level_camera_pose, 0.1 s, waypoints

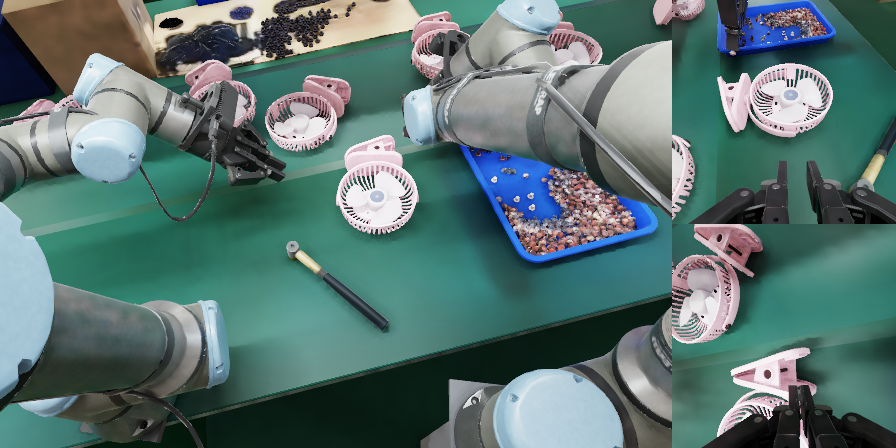R 107 613 591, -44 88 19, 90 43 7, 5. L -146 582 478, 71 71 1, 2 0 -100, 19. Camera 738, -6 85 52, 100 7 0
R527653398456588519590543507005 L464645369571571501502500400019

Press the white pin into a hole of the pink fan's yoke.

R502654395433572518574568505000 L463646370571571501502500400020
